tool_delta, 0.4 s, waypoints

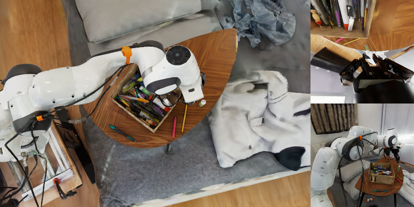R 164 1153 236, 29 94 -16, 52 -1 86, 30. Camera 1290, 0 98 18, 100 0 0

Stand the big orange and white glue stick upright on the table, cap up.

R611433464490535503494
